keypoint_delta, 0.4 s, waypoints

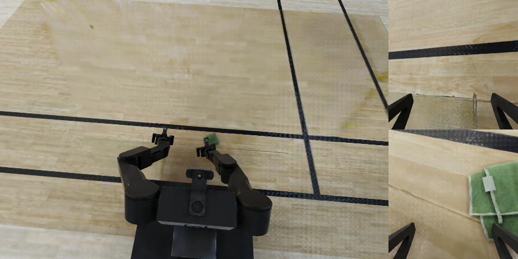R 87 1433 633, -30 73 62, 95 14 29, 99. L -208 1319 675, -18 65 74, 96 27 0, 99. Camera 1459, 1 88 48, 100 -1 0

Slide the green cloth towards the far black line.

R474501492488497488492501503 L500500500504501500496499500
